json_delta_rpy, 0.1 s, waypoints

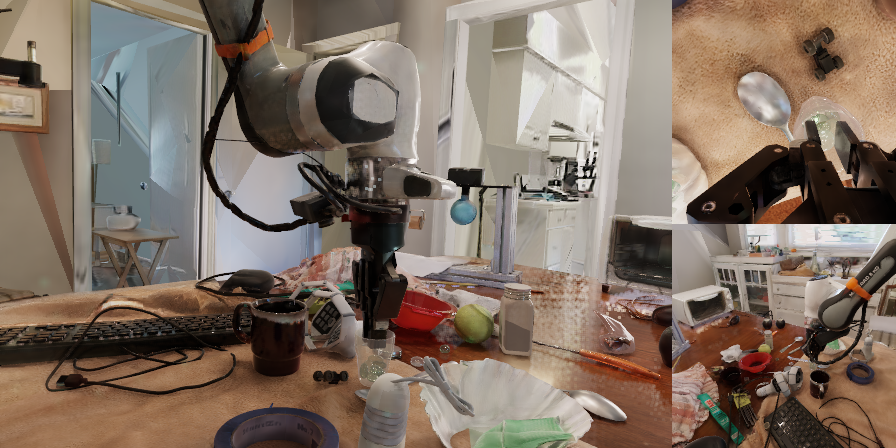R 586 -23 63, -1 -2 -100, 47 88 -2, 15. Camera 173 -394 249, 67 73 -9, 74 -67 4

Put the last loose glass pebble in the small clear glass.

{"arm": {"position": {"x": 3.5, "y": 4.8, "z": 11.9}, "rotation": {"roll": 1.1, "pitch": -0.6, "yaw": 0.3}, "grip": 0.00}}
